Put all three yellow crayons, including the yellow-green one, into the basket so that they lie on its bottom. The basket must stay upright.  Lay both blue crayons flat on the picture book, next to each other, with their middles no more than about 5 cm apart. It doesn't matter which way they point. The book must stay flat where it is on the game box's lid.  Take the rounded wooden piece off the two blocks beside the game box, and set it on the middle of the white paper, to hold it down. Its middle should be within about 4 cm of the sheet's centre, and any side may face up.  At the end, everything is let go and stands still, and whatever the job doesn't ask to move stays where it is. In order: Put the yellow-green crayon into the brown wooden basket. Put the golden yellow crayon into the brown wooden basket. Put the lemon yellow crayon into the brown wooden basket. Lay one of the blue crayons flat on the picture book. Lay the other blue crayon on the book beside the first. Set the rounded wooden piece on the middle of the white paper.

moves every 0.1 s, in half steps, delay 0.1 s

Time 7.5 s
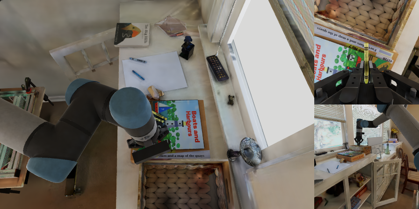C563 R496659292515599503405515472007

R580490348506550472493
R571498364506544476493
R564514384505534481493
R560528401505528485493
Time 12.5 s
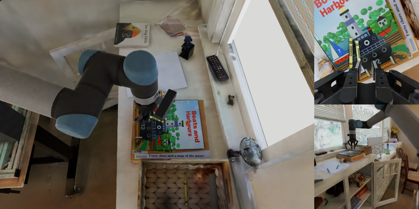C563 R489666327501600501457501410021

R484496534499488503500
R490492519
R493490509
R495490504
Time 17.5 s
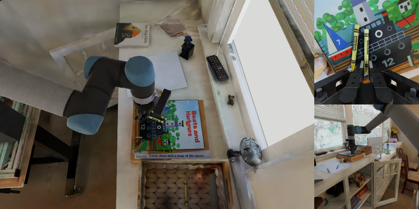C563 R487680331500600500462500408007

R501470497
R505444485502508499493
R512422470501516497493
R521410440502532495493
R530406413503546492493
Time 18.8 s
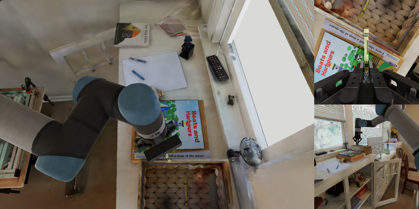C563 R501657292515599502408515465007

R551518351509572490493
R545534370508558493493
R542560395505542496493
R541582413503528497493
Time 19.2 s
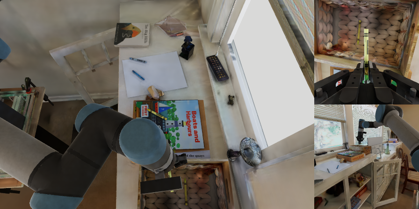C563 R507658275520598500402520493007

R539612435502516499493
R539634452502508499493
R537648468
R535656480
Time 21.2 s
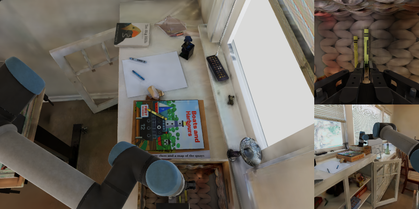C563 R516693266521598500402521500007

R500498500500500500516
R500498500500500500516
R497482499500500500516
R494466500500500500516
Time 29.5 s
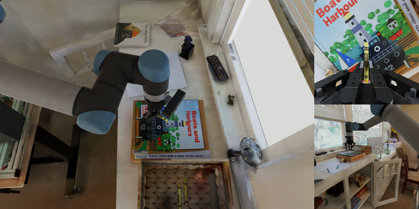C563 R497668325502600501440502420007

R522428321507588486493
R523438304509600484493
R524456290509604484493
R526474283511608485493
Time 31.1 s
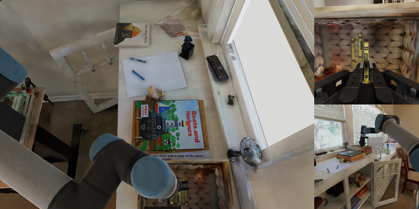C563 R509678264518598500402518500007

R514606497
R513584499
R509560501
R505542502
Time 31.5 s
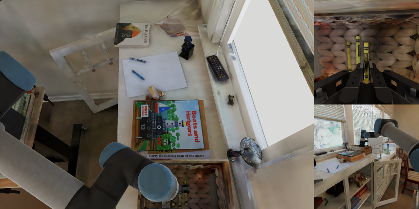C563 R511689263518598500402518500007

R503528501
R501520502
R501516502
R501516502
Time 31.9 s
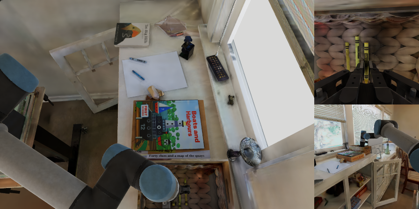C563 R511691263518598500402518500007

R501514502
R501510502
R501506502
hold
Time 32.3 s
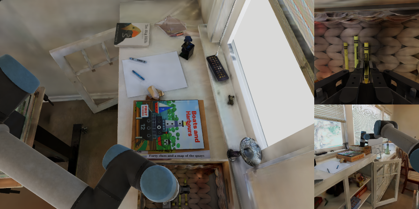C563 R511693263517598500402517501007

hold
hold
R500496500
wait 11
R500496500500500500516
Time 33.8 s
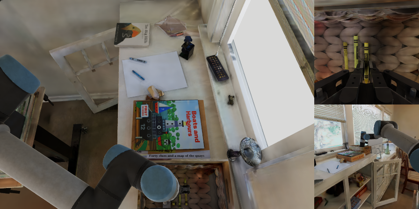C563 R511693263517598500402517501007

R500498500500500500516
R497482499500500500516
R494468500500500500516
R487428501500500500506
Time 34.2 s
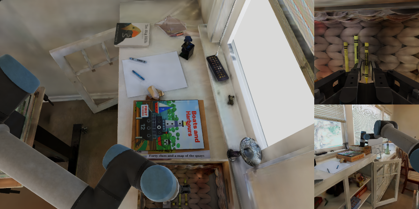C563 R511692263517598500402517501023

R480394499
R474362500
R470342499
R465348516501498502500
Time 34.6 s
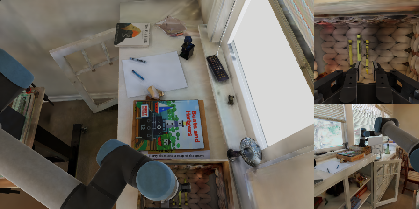C563 R509678264517598500402517500023

R463358532499496503500
R462388567499490503500
R459414596499486503500
R456448638498478505500
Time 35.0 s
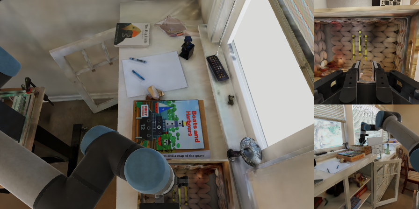C563 R505662269517599500401517498023

R452472667498474505500
R451494692496466506500
R448506706497462508500
R447518713497458508500
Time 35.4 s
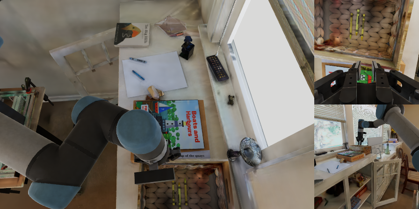C563 R499659289514599501402514486023

R446524717497456508500
R446530717495454509500
R446532717496452510500
R446534717496450510500
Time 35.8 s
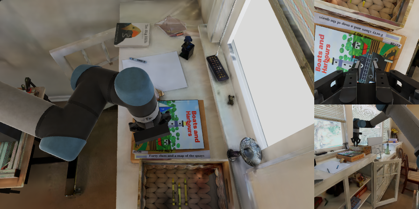C563 R493661316511599502406511468023

R446534717496450510500
R447534719496450510500
R447534719495452509500
R447534719497454508500
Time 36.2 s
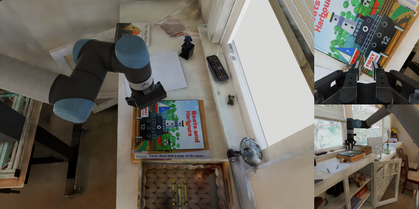C563 R487665342506600502414506449023

R446534717497456508500
R447542713497458508500
R448548706497462508500
R456554681496468506500
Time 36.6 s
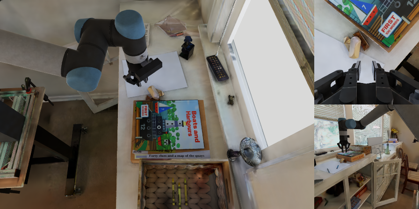C563 R480669368502600501425502434023

R461558657498474505500
R470558620498482505500
R476554591500488504500
R484542558499492503500
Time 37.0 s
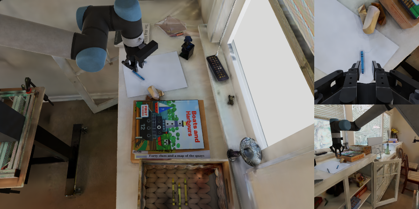C563 R476674386501600500432501427023

R490532534
R494524517
R497520508
R497518503
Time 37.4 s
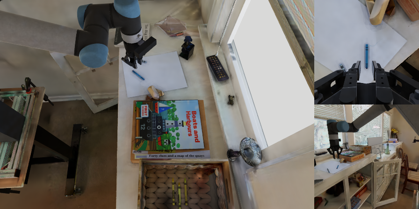C563 R475676390501600500433501425023

R498516501
R500512500
R499508498
R499502498
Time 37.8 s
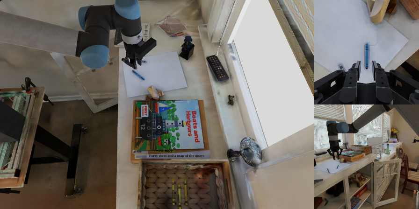C563 R475679391500600500434500425023

hold
hold
R502496499
R502496499
R502496499
R502496499
R502496499
R502496499
R502496499
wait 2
R500512500
R498526501
R496554501
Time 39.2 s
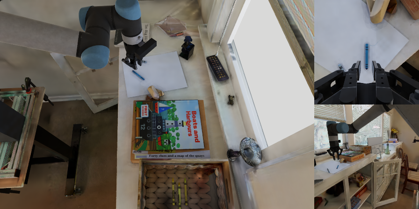C563 R475679391500600500433500425023

R494582502
R493592503
R493594503
R493582503
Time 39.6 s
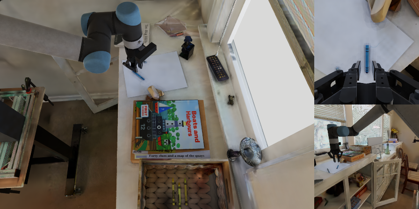C563 R475687391501600500433500425023

R493570503
R493550503
R493536503
R493524503
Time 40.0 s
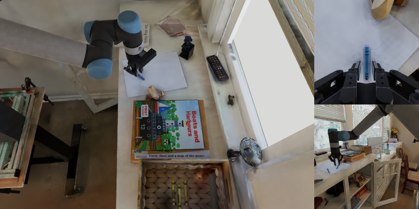C563 R475693390501600500433500426023

R494518502
R494516502
R494512502
R496510501
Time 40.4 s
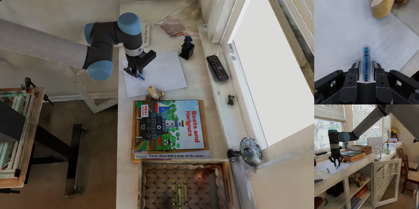C563 R474695390500600500433500426023

R497504503
hold
hold
hold
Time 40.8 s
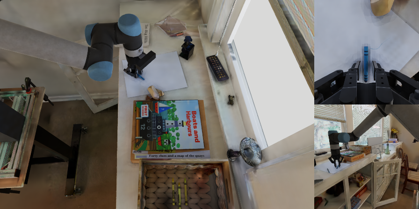C563 R474696391500600500433500425023

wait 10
R502498499500500500477
R502498499500500500477
R502500499500500500477
R499500498
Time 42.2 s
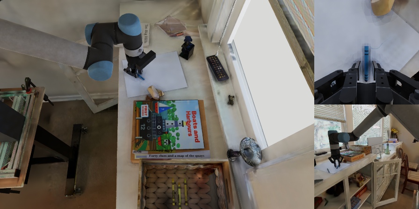C563 R474695391500600500433500425009

R499500498500500500491
R499502498500500500493
R499502498500500500493
R499484498500500500493
R499468498
R502438488
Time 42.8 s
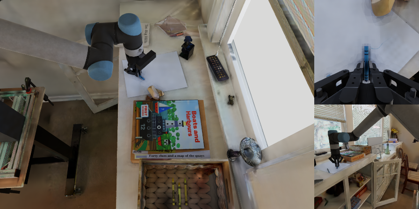C563 R474695391500600500433500425007

R505412481500498500493
R511400463500494500493
R517396446500492500493
R523404422500490500493
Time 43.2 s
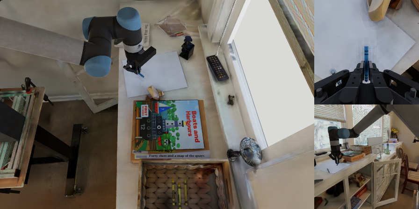C563 R475685388500600500435500424007

R530414402500488500493
R537430376500486500493
R542442356500482500493
R548458333500480500493
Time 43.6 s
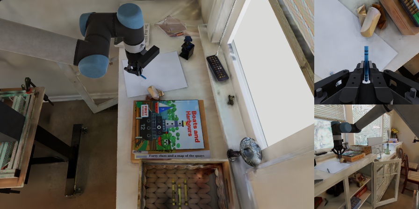C563 R478676376499600500439499421007

R554470315500478500493
R557482301500478500493
R558494294500478500493
R552506307500482500493
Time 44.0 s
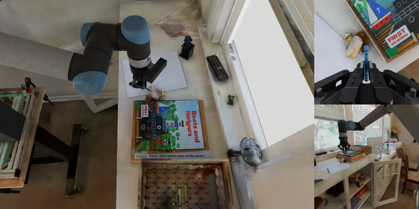C563 R485672354500600500446500416007

R548514322500486500493
R538528356500490500493
R530542387500494500493
R520548425
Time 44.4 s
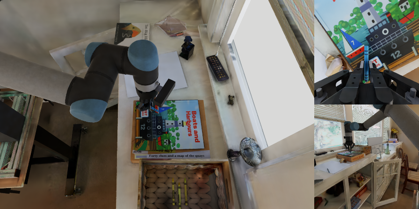C563 R490673334500600500451500413007

R512552454
R507542476
R504532488
R502522493
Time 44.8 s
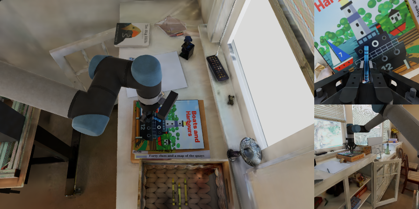C563 R492677328501600500452500412007

R499518496
R497514499
R497514499
R497512499
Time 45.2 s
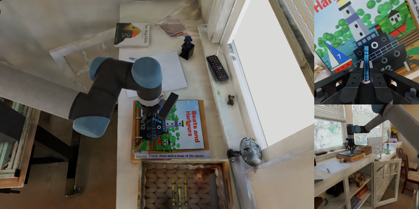C563 R492678328501600500452500412007

R498510501
R500506500
hold
hold
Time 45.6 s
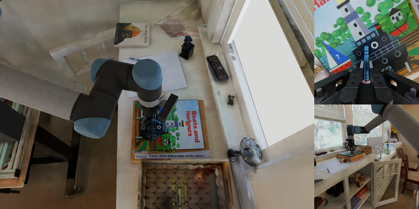C563 R492679328500600500452500412007

hold
R500496500
R500496500
R500496500
R500496500
R500496500
R500496500
R500496500
R500496500
R500496500
R500496500
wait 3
R500498500500500500516
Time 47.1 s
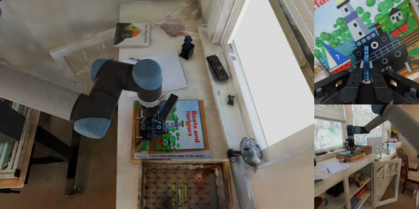C563 R492679328500600500452500412007

R500500500501500502516
R501484502501500502516
R499470503500500500516
R497454519500500500507
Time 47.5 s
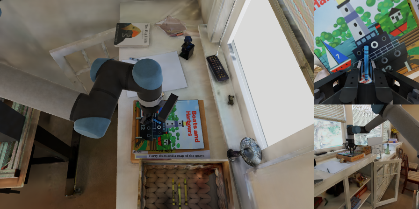C563 R492678328500600500452500412023

R494442535
R488446567500496500500
R483452593
R476466628500492500500
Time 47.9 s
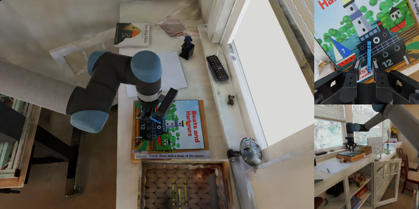C563 R491672333500600500452500412023

R470480656500490500500
R461492683500486500500
R458500702500482500500
R454506714500480500500
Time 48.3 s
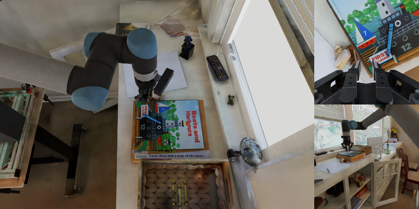C563 R487670351499600500456500410023

R452508721500480500500
R451510724499480498500
R450510726499480498500
R452516719499482498500
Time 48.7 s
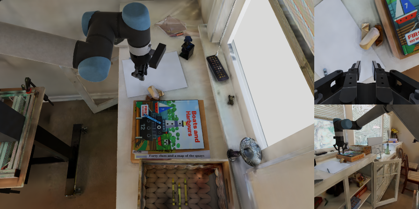C563 R481671378499600500464500407023

R454522710500482500500
R459532684500486500500
R463546661500488500500
R472550625500492500500
